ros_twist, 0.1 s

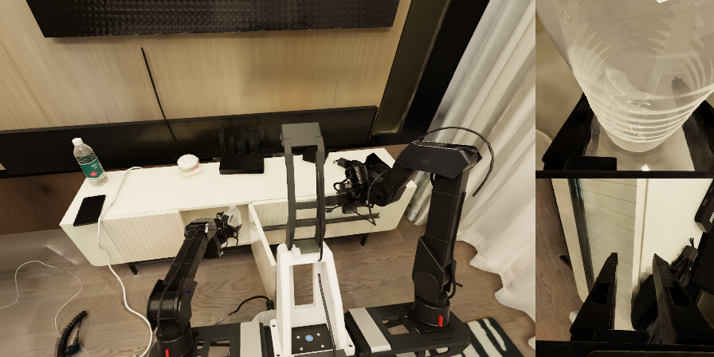R 363 -208 375, 71 11 -70, 70 3 71, 25. L 540 197 68, 82 -46 -33, -49 -87 -1, 50. Camera -294 131 1066, 75 -8 -65, -11 -99 0

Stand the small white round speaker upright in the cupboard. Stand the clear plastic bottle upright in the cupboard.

right_twist: {linear: {x: 0.000, y: 0.000, z: 0.000}, angular: {x: 0.00, y: 0.00, z: 0.00}}
right_gripper: {position: 0.024}
left_twist: {linear: {x: 0.003, y: -0.003, z: 0.014}, angular: {x: 0.01, y: -0.03, z: -0.02}}
left_gripper: {position: 0.041}
